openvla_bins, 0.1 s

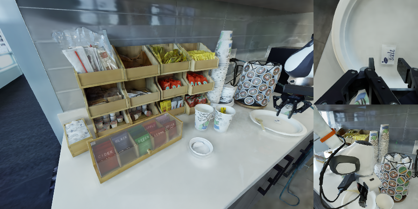R 661 54 654, 3 89 45, -80 -25 54, 42. Camera 418, -2 -88 -47

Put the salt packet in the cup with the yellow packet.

128 128 128 128 128 128 119
